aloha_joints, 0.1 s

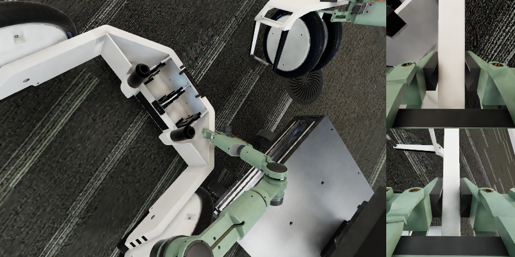R joints 95 -49 -60 -113 65 82 -61, 505 -469 379, 67 32 -67, 74 -30 60, 16. L joints 14 89 17 -98 -51 72 -72, 381 51 144, 30 -5 -95, -74 -64 -20, 27. Camera 624 264 873, -24 -22 -94, -62 -71 33
[0.236, 1.549, 0.295, -1.714, -0.884, 1.262, -1.264, 0.35, 1.662, -0.860, -1.050, -1.980, 1.130, 1.434, -1.060, 0.21]

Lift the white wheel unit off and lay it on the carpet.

[0.238, 1.552, 0.297, -1.708, -0.894, 1.259, -1.251, 0.00, 1.663, -0.838, -1.031, -1.938, 1.170, 1.455, -1.064, 0.00]
